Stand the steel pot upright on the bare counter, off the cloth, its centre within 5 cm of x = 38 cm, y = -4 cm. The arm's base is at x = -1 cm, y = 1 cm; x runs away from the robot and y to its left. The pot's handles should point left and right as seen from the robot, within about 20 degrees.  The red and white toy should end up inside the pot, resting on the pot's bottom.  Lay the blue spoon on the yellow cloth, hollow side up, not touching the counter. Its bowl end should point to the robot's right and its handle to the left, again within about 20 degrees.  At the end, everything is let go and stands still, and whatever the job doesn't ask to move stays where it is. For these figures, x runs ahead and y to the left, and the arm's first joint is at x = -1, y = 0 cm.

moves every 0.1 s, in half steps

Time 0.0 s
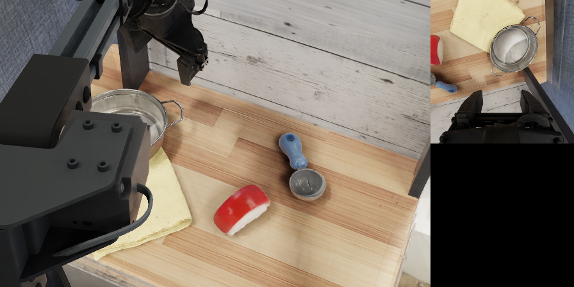C555 R487621360503598521421490560056

R516508495498490500488
R533516489496478500488
R546522484494472501493
R562528481492472501500
R568532478490472499500
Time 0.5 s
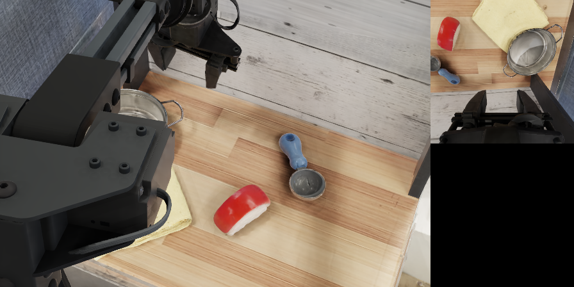C555 R494623358499598518408492538045

R566532478488472499500
R564530478490472499500
R564534478490470499500
R564530478492470497500
R566530480492472497500
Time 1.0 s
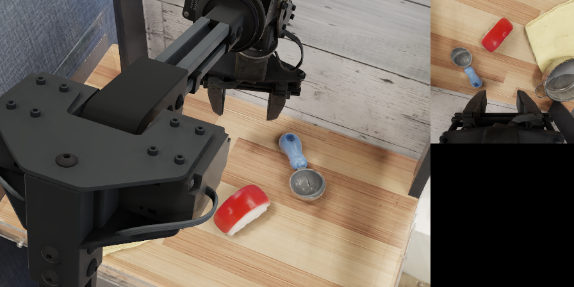C555 R507631353496600507400496508045

R560530481492472497500
R556530485494476495500
R539524485494484497500
R531522489494486497500
R525522492496486496500
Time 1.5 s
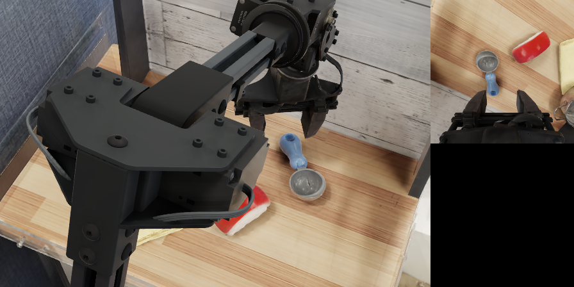C555 R515637350496600502401497489045

R523522494498488496500
R521520494498490498500
R518518496498492498500
R514518497500492496500
R512518499500490496500
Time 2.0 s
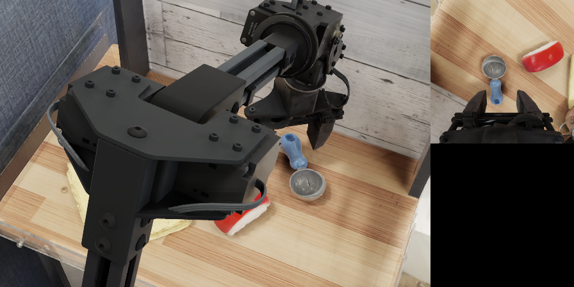C555 R517641349497600499402497480045

R512516499500490496500
R510516497500494498500
R508510499
R508506499
R508504499
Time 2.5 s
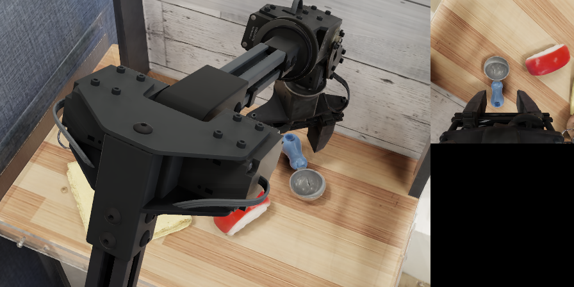C555 R518642349497600498403497476045

R508504499
R506504499
R504502498
hold
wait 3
R502512500
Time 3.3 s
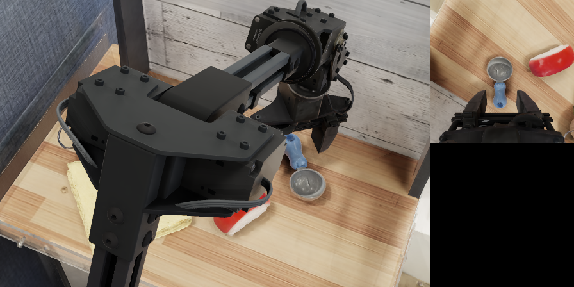C555 R519643349498600499403498476045

R502520502
R500522500
R500518498
R500514500
R500516500
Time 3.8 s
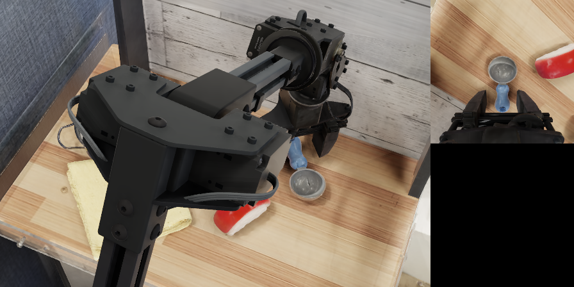C555 R520647350499600501403499476045

R500518498
R500516498
R498512498
R498506498
R496504498
